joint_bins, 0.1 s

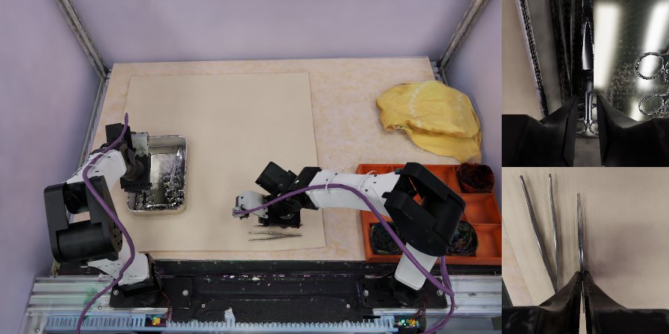R joints 56 101 59 -32 -10 -33, 175 -23 21, -1 33 -95, 100 1 -1, 2. L joints 11 89 48 -30 3 8, 282 364 25, 32 2 -95, 6 -100 0, 17. Camera -162 27 960, 48 3 -88, 1 -100 -3

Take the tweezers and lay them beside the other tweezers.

128 128 128 128 128 128 0 128 128 128 128 128 128 49
